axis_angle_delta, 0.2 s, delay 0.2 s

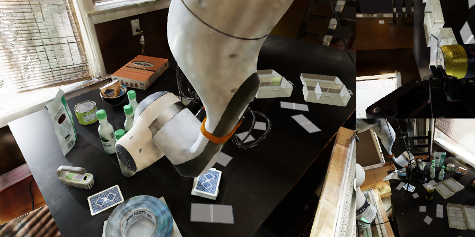R 479 -23 160, 1 -99 -15, 1 15 -99, 5. Camera 195 495 546, 49 -63 -60, -80 -60 -3

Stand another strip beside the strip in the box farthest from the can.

position: -3.1 -5.4 2.6; rotation: 0.88 0.03 -0.48 9.8; gripper: 0.0
